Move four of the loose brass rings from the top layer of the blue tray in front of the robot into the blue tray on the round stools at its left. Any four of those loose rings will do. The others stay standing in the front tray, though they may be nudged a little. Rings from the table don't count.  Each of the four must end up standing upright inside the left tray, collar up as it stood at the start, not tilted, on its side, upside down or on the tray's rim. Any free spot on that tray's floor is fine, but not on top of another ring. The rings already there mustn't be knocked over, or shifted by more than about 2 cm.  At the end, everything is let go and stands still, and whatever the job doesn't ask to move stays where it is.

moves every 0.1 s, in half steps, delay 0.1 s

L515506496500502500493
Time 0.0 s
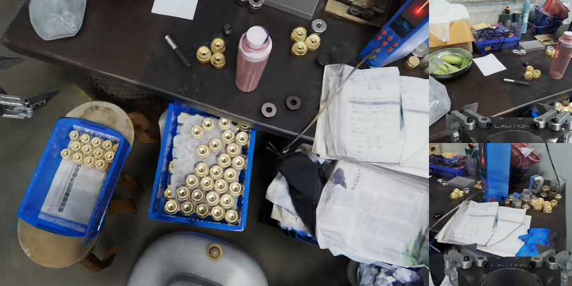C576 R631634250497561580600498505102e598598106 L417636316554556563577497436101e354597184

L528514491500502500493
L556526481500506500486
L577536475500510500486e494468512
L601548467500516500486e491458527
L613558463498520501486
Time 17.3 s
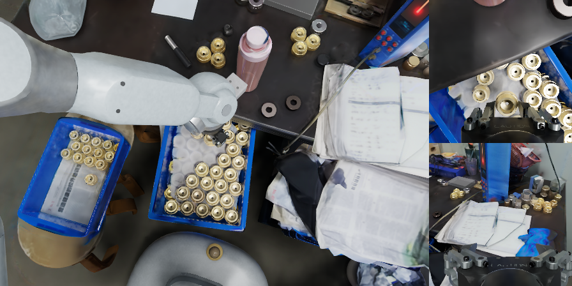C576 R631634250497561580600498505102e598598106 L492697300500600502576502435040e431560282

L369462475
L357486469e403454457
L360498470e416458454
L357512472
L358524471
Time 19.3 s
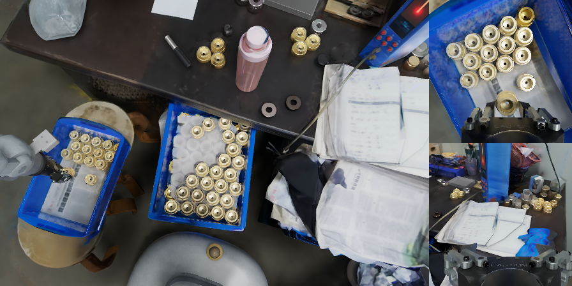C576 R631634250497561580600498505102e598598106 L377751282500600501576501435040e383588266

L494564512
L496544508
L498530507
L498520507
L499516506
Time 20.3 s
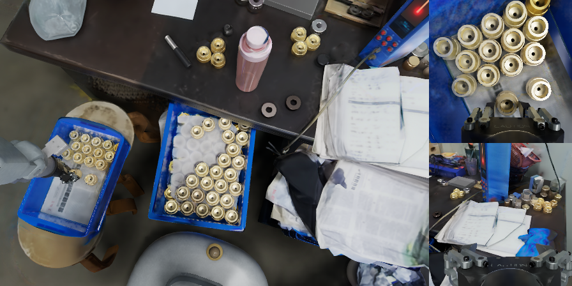C576 R631634250497561580600498505102e598598106 L377764284500600501576501435040e390602269

hold
hold
hold
L499496498500500500514
L499496498500500500510
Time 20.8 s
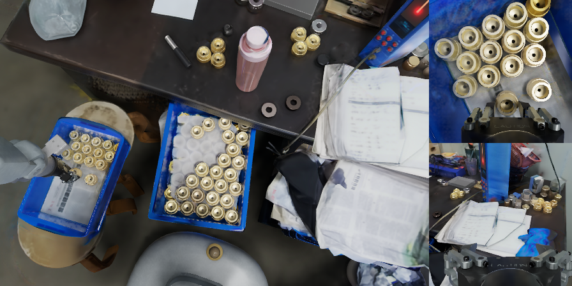C576 R631634250497561580600498505102e598598106 L377763284500600502576501435045e389599269

L499480498500500500507
L499464496
L506436495
L513416490e474412490
L543398487e472396481
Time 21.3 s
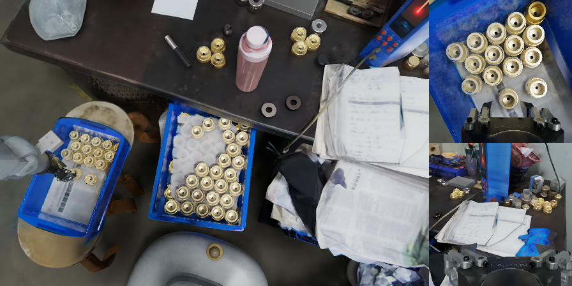C576 R631634250497561580600498505102e598598106 L377750286499600503576502435049e386588267

L564392478
L592396474
L600404473498498497500
L610412472498496497500
L612416474e498438478
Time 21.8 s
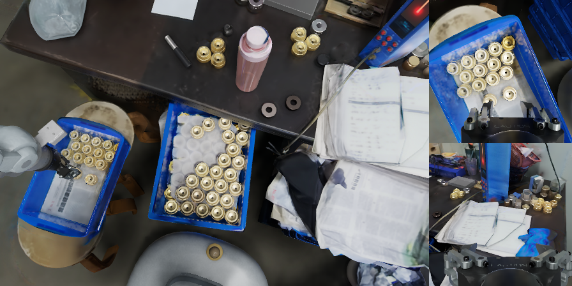C576 R631634250497561580600498505102e598598106 L397724283499600503578502437049e382565262

L618420476497498500500e507446487
L622424478
L628428482499500498500
L626432480
L628438482499500498500e566454530
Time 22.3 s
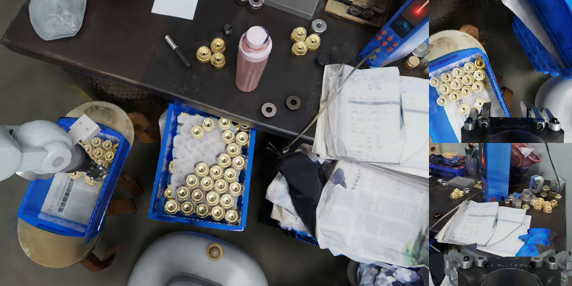C576 R631634250497561580600498505102e598598106 L430704279499600502580502440049e390552263

L629442483e581456536
L629452483500500500500
L632460481
L634476480499500498500
L636486483
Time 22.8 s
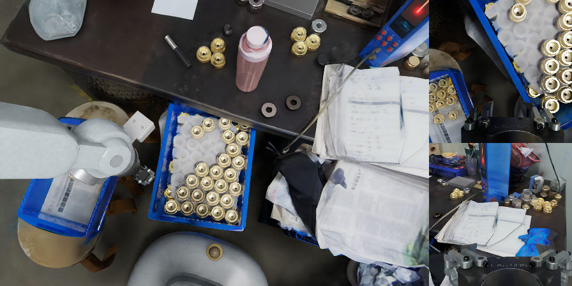C576 R631634250497561580600498505102e598598106 L460694276500600501581501442049e408547271

L617512485
L605532492
L569554492
L547564499e533578535
L519558498e504576528
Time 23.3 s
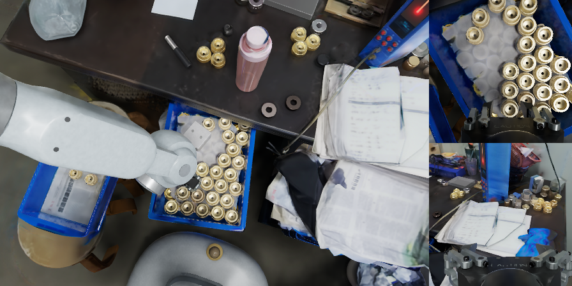C576 R631634250497561580600498505102e598598106 L481703273500600502581501441049e427554280

L511544501
L505528504
L503520500
L503510498e488524504
L500504497e487518503
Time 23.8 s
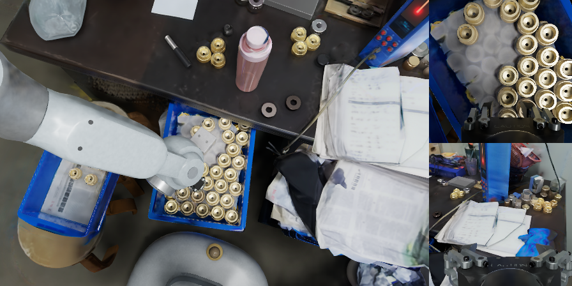C576 R631634250497561580600498505102e598598106 L483709273500600502581501441049e428564283

hold
hold
hold
L503512500500510500500
L505522504500520500500
L503528500498514501500
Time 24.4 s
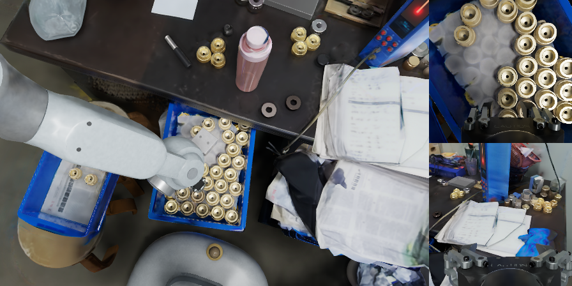C576 R631634250497561580600498505102e598598106 L483712274500600502576501435049e427567284

L498528501
L497526500e496530505
L499522498e494528505
L500516500
L501512502
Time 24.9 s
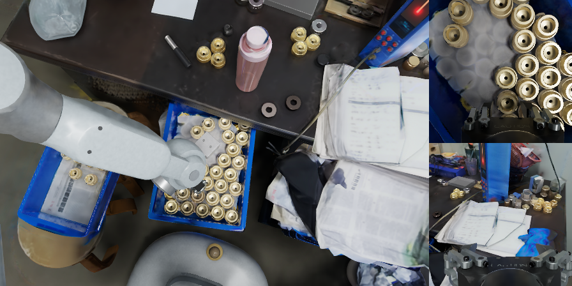C576 R631634250497561580600498505102e598598106 L483717274500600501575501434049e428572285

L500508500500500500493
L502504499500500500493
L502504499500500500486
L502502499500500500486
L502502499500500500486
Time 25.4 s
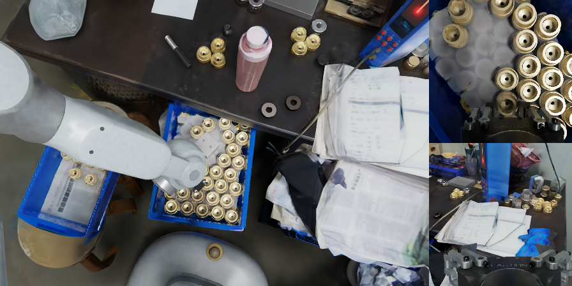C576 R631634250497561580600498505102e598598106 L483718274500600501576501434040e428572285

L502502499500500500486
L502502499500500500493
L502484499500500500493
L502468499500500500493
L499434498
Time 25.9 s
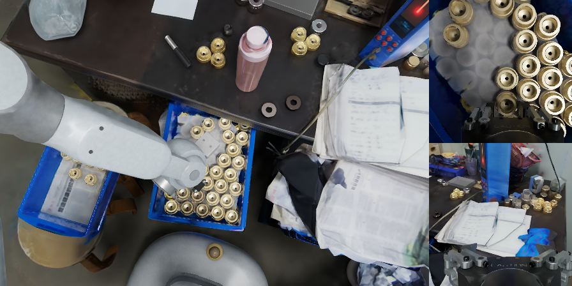C576 R631634250497561580600498505102e598598106 L483715274500600501576501435040e426569284

L495412496
L475404497
L454408493e418438460
L416434490e395452450
L396456490
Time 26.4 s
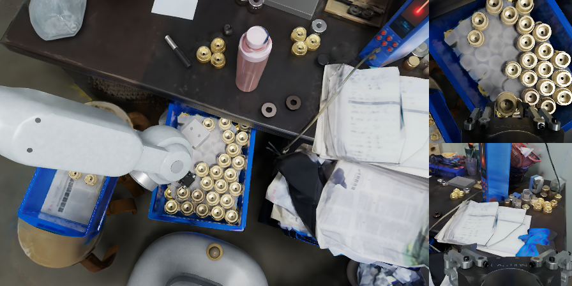C576 R631634250497561580600498505102e598598106 L474693275500600502575501434040e411556275

L375486486
L372506486
L368526484e414494435
L372536486e435490439
L371546491
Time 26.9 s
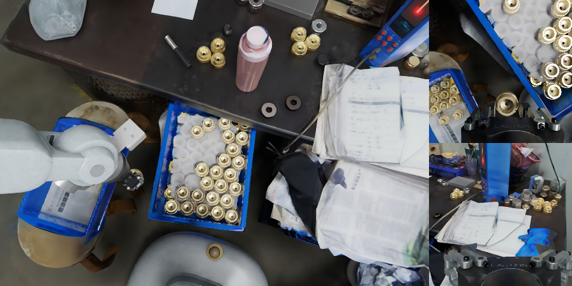C576 R631634250497561580600498505102e598598106 L438697273500600502575501433040e385554259

L373554490
L377560495e471506472
L379564495e495498494
L375568499
L378574499
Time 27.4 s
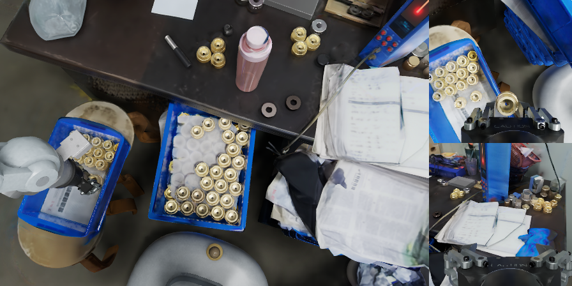C576 R631634250497561580600498505102e598598106 L411711272501600502575501434040e376558252

L382582495
L385584499e481556502
L390590499e481568502
L397594504
L410598504
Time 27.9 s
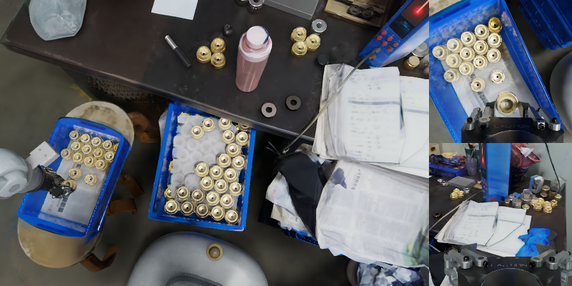C576 R631634250497561580600498505102e598598106 L385733270501600501575500434040e372572253

L418600508
L445592510
L464584513
L487568513
L492556509
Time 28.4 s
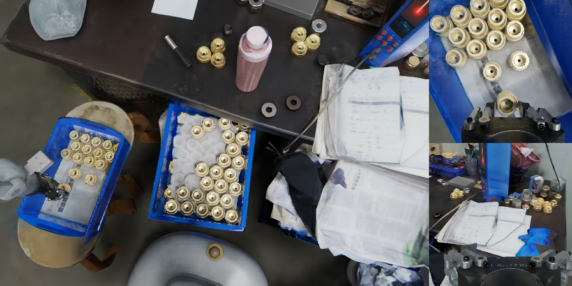C576 R631634250497561580600498505102e598598106 L373756270500600501576501435040e376591259

L498540507
L499530506
L500520503
L501514502e525514519
L502508503e521508517
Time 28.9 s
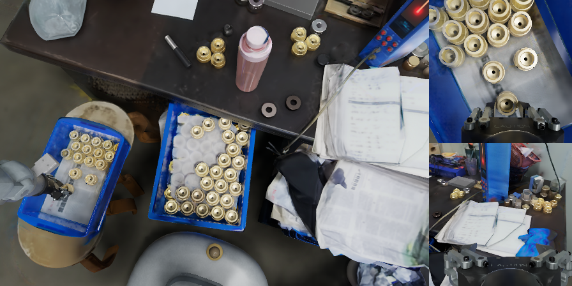C576 R631634250497561580600498505102e598598106 L373763270500600502576501435040e381599262

hold
hold
hold
hold
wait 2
L500498500500500500514
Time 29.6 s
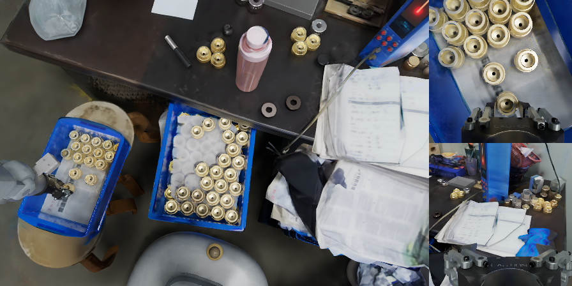C576 R631634250497561580600498505102e598598106 L373763271500600501576501434041e382599264

L500496500500500500510
L502478499500500500507
L502460499
L508428497e477428490
L518406496e468406475
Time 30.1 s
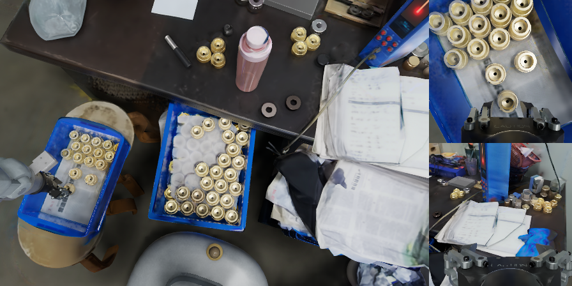C576 R631634250497561580600498505102e598598106 L372755272499600502575502434049e380591262

L552394495499508498500
L578390493499514498500
L606394496500526497500
L612404494499534498500
L622410497498540497500
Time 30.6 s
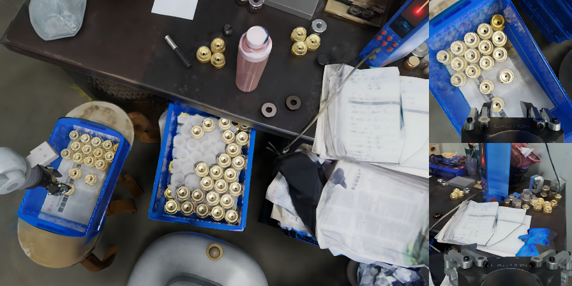C576 R631634250497561580600498505102e598598106 L390728274499600502563502422049e380567259

L624414503499544498500e543428512
L625422501497546500500e545438513
L632426506499548498500
L634430510500552497500
L635434507500552497500
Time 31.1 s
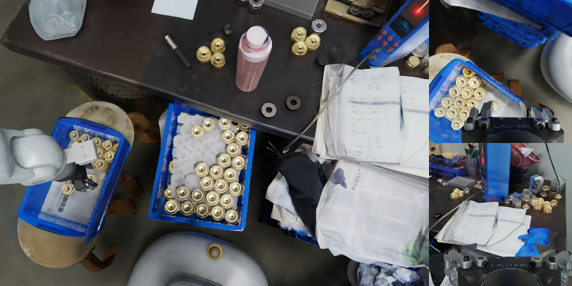C576 R631634250497561580600498505102e598598106 L420708277500600502526501403049e394550264

L637440507500550500500
L639444509500550500500
L641454509499546498500
L639460509500542500500
L641472515502538499500
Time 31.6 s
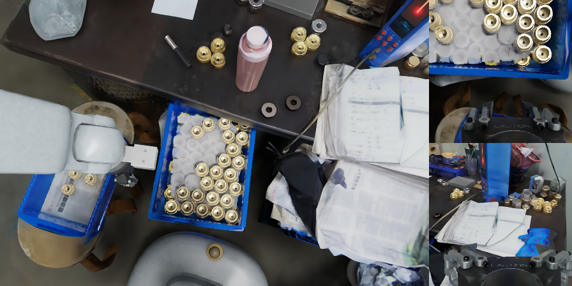C576 R631634250497561580600498505102e598598106 L454695279501600501485501401049e417542271

L645482517502534499500e619492519
L632508516500520500500e614516526
L625526517502510499500
L585550512
L563560512
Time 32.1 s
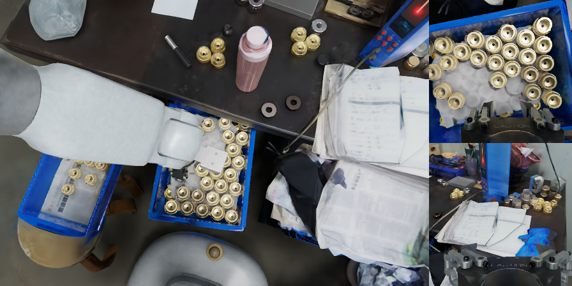C576 R631634250497561580600498505102e598598106 L485699282502600500469501405049e441546277

L529558508
L516544508
L506530505
L502520503
L501508504e494514505
